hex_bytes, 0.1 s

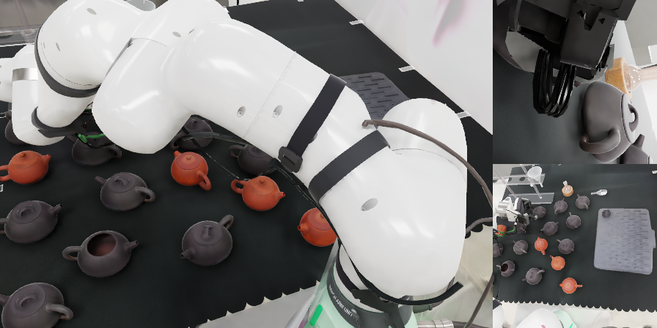R -247 668 895, 51 60 62, -77 0 64, 67, tips -11 -85 261, -13 10 267, -38 -48 187, -55 -49 184, -73 -50 175. Camera 724, 2 70 71, 100 -4 0

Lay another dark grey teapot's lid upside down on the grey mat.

8007FC7FA8008008003B4800800800800800800800800800800800800800800800
